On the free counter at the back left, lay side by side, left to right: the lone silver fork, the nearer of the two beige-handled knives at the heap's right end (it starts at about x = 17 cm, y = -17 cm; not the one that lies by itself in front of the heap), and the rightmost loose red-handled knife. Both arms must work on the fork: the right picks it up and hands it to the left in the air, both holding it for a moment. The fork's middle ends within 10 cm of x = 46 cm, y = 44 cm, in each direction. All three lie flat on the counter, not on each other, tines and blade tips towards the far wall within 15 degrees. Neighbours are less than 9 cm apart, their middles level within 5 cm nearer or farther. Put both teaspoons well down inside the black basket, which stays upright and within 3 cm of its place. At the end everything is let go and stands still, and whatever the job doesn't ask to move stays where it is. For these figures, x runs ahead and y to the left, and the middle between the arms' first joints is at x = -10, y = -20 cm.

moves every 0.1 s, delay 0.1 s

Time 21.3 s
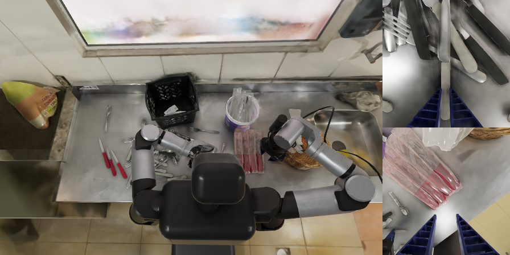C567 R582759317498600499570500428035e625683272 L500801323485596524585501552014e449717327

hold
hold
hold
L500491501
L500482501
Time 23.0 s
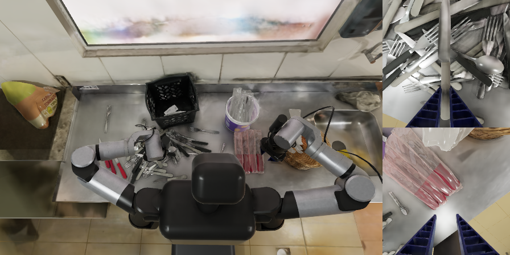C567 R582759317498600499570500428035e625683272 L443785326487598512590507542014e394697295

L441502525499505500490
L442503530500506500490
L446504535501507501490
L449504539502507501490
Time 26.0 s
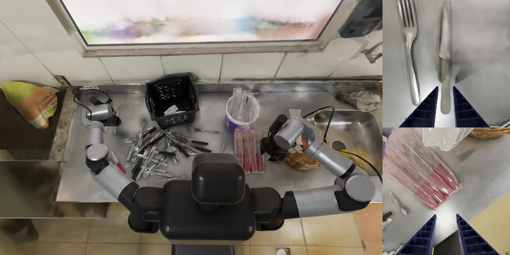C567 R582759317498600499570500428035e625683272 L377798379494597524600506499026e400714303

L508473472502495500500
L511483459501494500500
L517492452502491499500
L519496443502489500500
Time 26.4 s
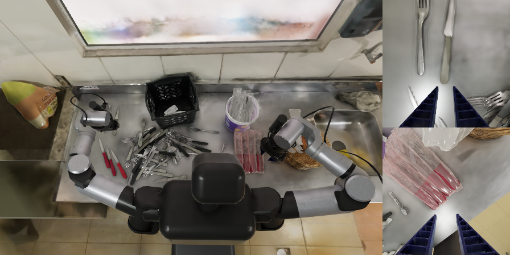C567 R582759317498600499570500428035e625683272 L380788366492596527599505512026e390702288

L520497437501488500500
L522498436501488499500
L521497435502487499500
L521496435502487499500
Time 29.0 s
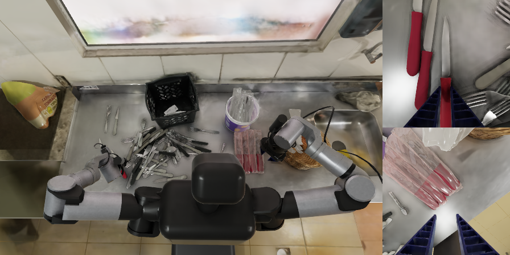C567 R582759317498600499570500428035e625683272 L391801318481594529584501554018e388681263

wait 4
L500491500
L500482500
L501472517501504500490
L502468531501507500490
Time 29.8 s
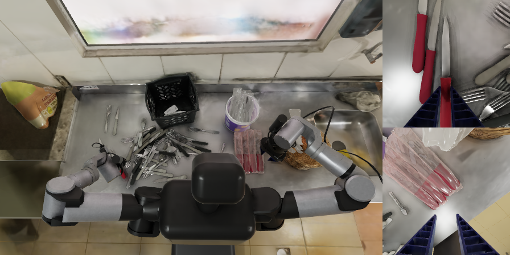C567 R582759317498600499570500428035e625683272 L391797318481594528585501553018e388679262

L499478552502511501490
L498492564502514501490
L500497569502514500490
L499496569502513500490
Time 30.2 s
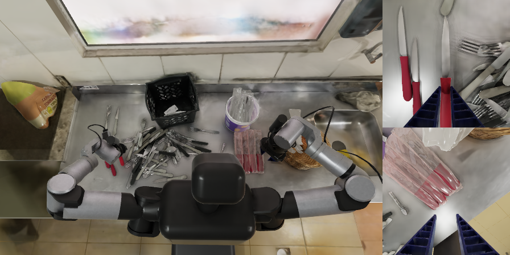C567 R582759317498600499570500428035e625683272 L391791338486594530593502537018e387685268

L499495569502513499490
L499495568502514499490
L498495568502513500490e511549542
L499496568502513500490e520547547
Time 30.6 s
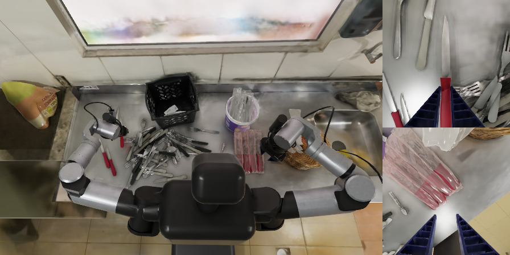C567 R582759317498600499570500428035e625683272 L392790365493594533599502515018e388702283

L499502557502510498490
L497505549501508499490
L497515528501503500490
L499523510
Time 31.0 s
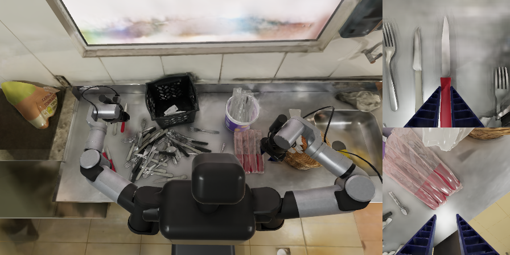C567 R582759317498600499570500428035e625683272 L392793386500594535600501499018e397716300

L497522500
L500516500
L499507501500500500514
L499502500500501500511
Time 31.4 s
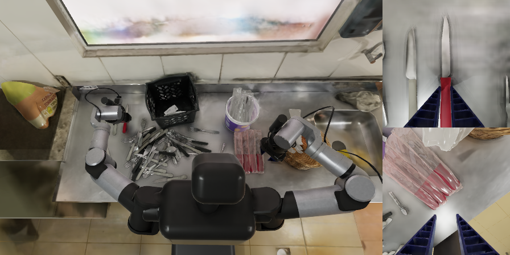C567 R582759317498600499570500428035e625683272 L392800388500594535600501500019e400720302

L499499500500500500508
hold
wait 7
L500491498
L501482494
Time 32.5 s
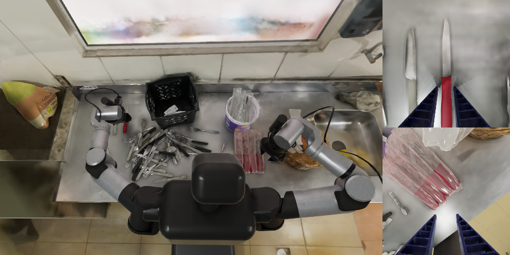C567 R582759317498600499570500428035e625683272 L392800387499594535600501500028e399720302

L510471483499501498500
L519466473498502496500
L530470463498503495500
L540476456497504493500
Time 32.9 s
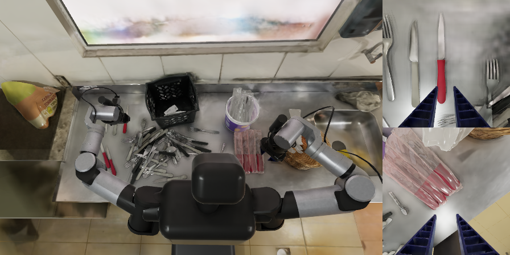C567 R582759317498600499570500428035e625683272 L396788379503594533600497500028e393712294

L543479452496505492500
L541478454496504492500
L543480455496504493500e493476473
L545481456497504493500e496475475
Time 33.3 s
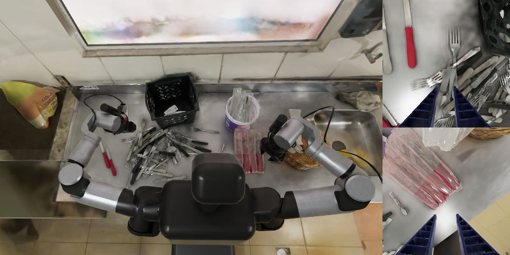C567 R582759317498600499570500428035e625683272 L413778360515595528599485496028e387700281

L551484459498504494500
L553487462498504496500
L559492468499505497500
L561495473501505499500
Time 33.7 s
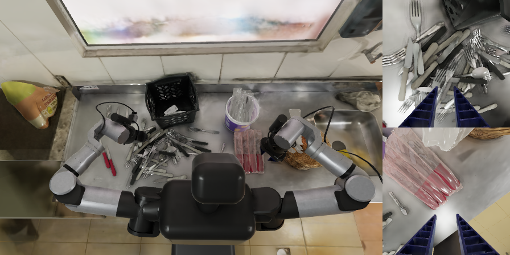C567 R582759317498600499570500428035e625683272 L433771344523594524597478493028e386692275

L565499480503506500500
L566502485503507501500
L567506490504506502500e518557554
L567508495505506503500e533556563
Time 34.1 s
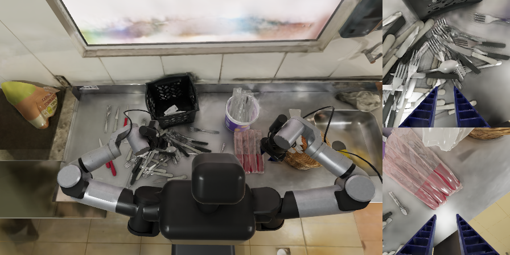C567 R582759317498600499570500428035e625683272 L459772337523594527597480488028e389703286

L568509495505506503500
L566510496505506504500
L565511495504506505500
L564511497504505505500
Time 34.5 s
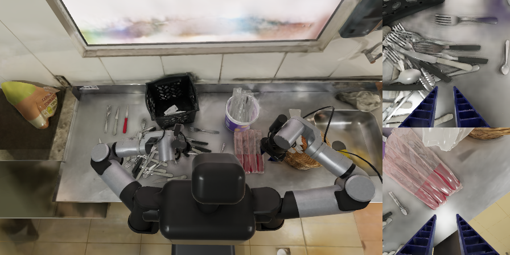C567 R582759317498600499570500428035e625683272 L486776335520593532597486480028e409721310

L564511498505505505500
L562511498505504505500
L562512498504504505500e572491518
L562512498505504505500e571486511
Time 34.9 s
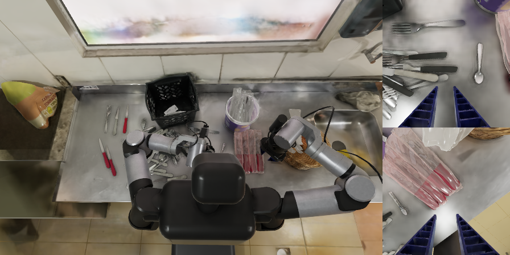C567 R582759317498600499570500428035e625683272 L513780334516591538596493474028e440726323

L554517504505503505500
L545523506503502504500
L525524509
L509522509e509495500
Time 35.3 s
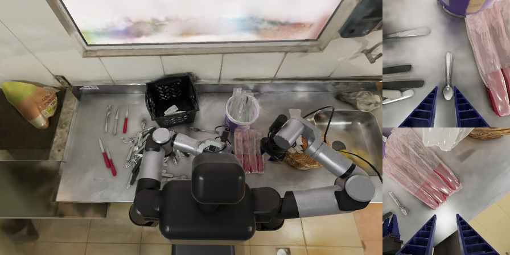C567 R582759317498600499570500428035e625683272 L535788335513590542595500470028e462724324

L501513506e501493502
L499503503
hold
hold
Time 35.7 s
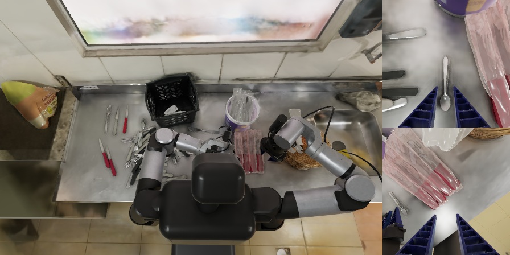C567 R582759317498600499570500428035e625683272 L536792337513590542595501470028e464723324

hold
L500509500
L501517501
L501520502
L501518504
L501514504
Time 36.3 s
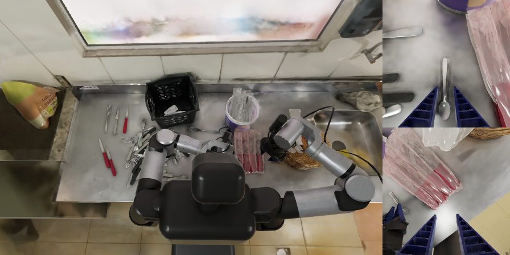C567 R582759317498600499570500428035e625683272 L536798339513590543595501470028e465725324

L501511503
L501506502500501500473
L500503500500501500473
L500501499500500500486
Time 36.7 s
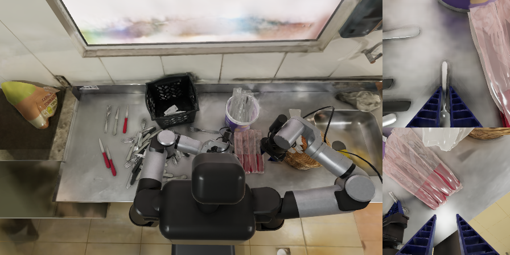C567 R582759317498600499570500428035e625683272 L537801340513590543595501469010e465727323

hold
hold
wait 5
L500491499
L499481499
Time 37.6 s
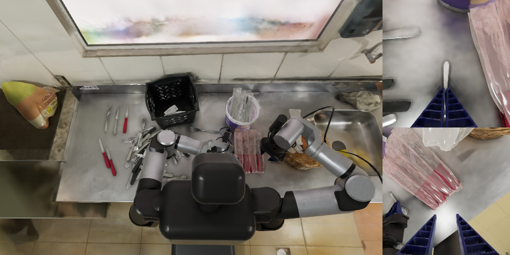C567 R582759317498600499570500428035e625683272 L537801340512590542595501469005e465726323

L497462510501501499496
L492450518502502498496
L486444530504503497496
L482444535504505497496
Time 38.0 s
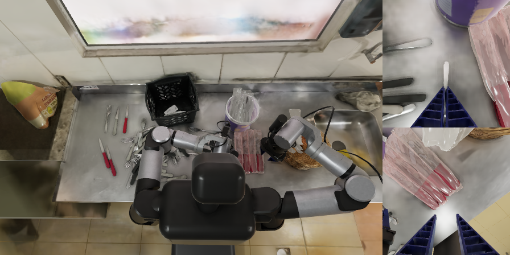C567 R582759317498600499570500428035e625683272 L533786344514589543594501467005e460719326

L479444537504505497496
L480443536504504497496
L480444537505504497496
L479444538505504497496
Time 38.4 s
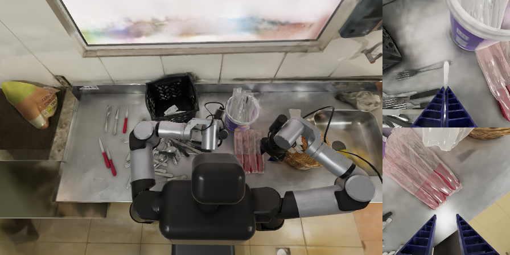C567 R582759317498600499570500428035e625683272 L524765358519587545592501460005e447708327

L474447539504504497496
L472449541504504497496
L464459544505503497496
L459466544505504497496
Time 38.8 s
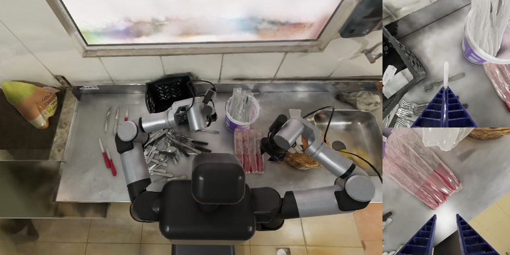C567 R582759317498600499570500428035e625683272 L512745374525584548588501453005e435700325

L451482542503504497496e470508491
L448493542503503497496e471514490
L446509538502502497496
L446515535503503497496
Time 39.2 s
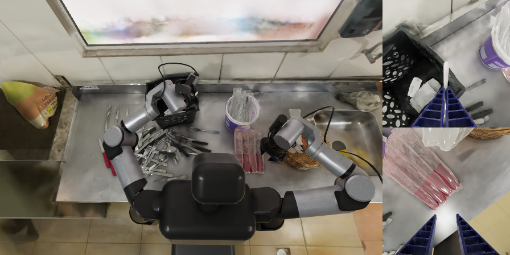C567 R582759317498600499570500428035e625683272 L493740391531581550584501446005e423702321

L449523529502502498496
L453525525502501499496
L467519518
L476512513
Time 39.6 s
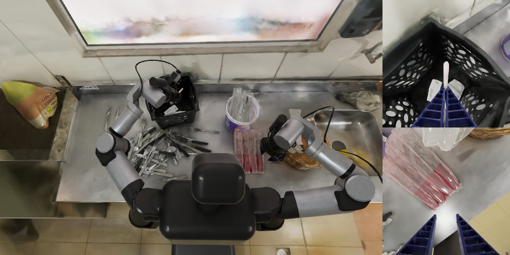C567 R582759317498600499570500428035e625683272 L474750401534579550581502442005e415708317

L489503508
L495499504
L500495502
L500495502
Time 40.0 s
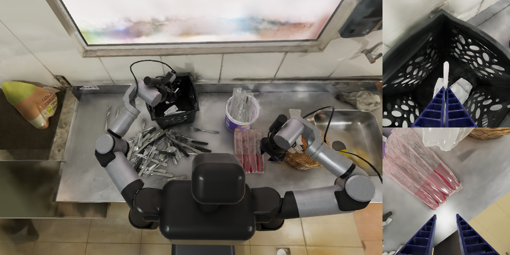C567 R582759317498600499570500428035e625683272 L469753404534579550582501442005e414709316

L500495502e500504500
L500496502e500504500
hold
hold
hold
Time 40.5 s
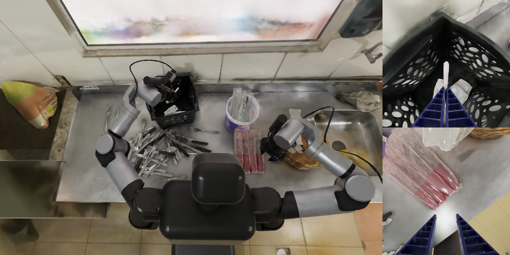C567 R582759317498600499570500428035e625683272 L470752404535579551582501443005e414710316

hold
hold
hold
hold
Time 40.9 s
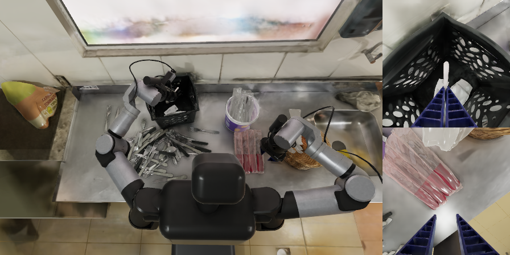C567 R582759317498600499570500428035e625683272 L469752404535579551582501443005e414710316

hold
L500510501498501501496
L500520501495501503496
L500536501491500506496
L501545503489499508496
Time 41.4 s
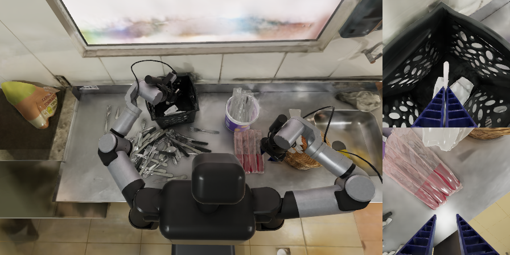C567 R582759317498600499570500428035e625683272 L469758404533582547581501442005e418712318

L500548503489499507496
L499545503491500506496
L497542502495499504496
L499539501498499502496
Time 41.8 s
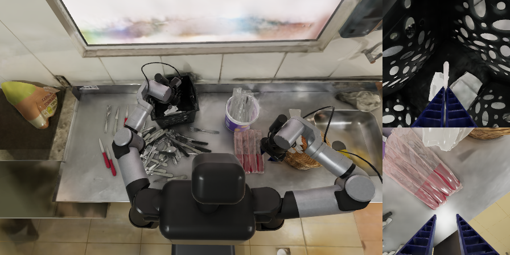C567 R582759317498600499570500428035e625683272 L470777406525590535581501441005e430716323

L498533500
L499527499
L499520500
L499517499
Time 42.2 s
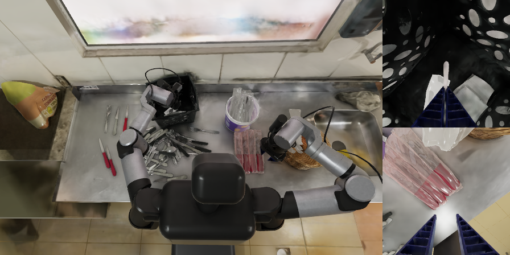C567 R582759317498600499570500428035e625683272 L470789406523591534581501442005e432721323

L500509500500500500520
L499504500500500500520
L500501500500500500514
hold
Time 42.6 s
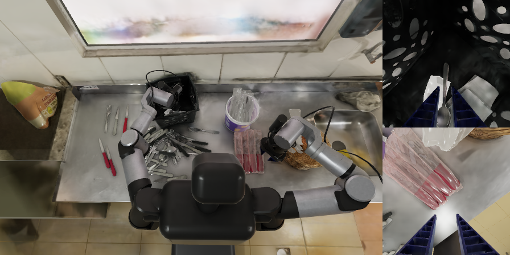C567 R582759317498600499570500428035e625683272 L470793406523591534581501442023e433722323

hold
hold
hold
hold
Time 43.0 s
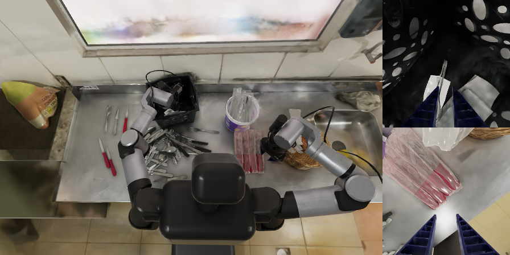C567 R582759317498600499570500428035e625683272 L470793406523591534581501442024e433722323

hold
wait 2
L500490500
L500481500
L500463501
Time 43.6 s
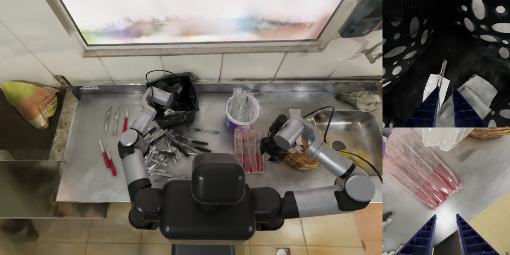C567 R582759317498600499570500428035e625683272 L470791405523591534582501442024e432721323

L500450499
L499438498503500498500
L498435495504500498500
L497434492504501498500
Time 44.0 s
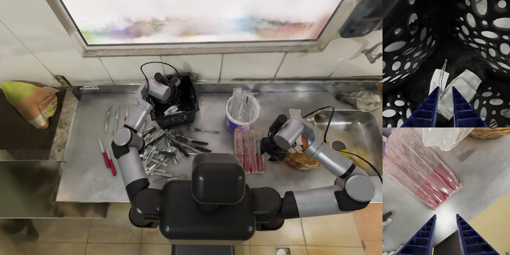C567 R582759317498600499570500428035e625683272 L468771404524591535582500443024e428713323

L498434490505501497500
L496439490505501498500
L497445490504501498500e492484495
L498459493503501498500e497490497
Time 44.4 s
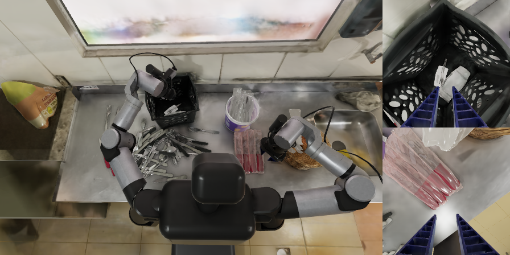C567 R582759317498600499570500428035e625683272 L467746400527588539582501442024e421703320

L498470496503500498500
L499485498
L500494500
hold
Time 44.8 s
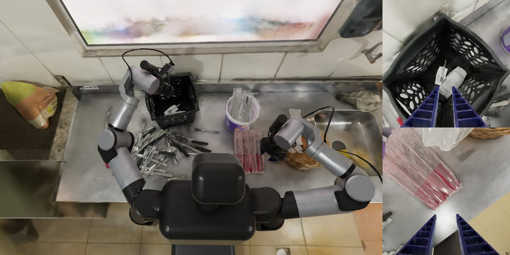C567 R582759317498600499570500428035e625683272 L466736398529586542582501443024e420700319

hold
hold
hold
hold
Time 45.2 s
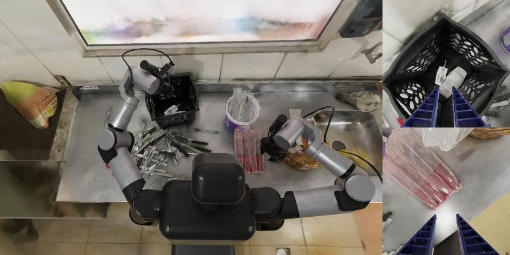C567 R582759317498600499570500428035e625683272 L466736398529586542582501443024e420700319

hold
hold
hold
hold
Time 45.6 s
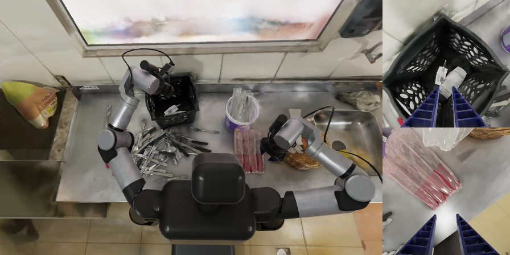C567 R582759317498600499570500428035e625683272 L466736398529586542582501442024e420700319

hold
hold
hold
hold
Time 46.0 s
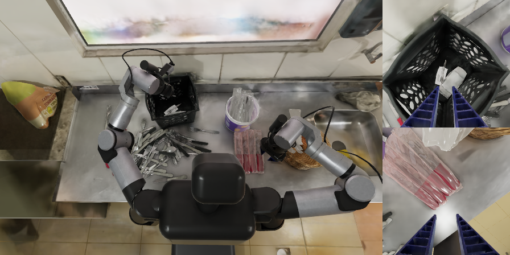C567 R582759317498600499570500428035e625683272 L466736398529586542582501442024e420700319

done
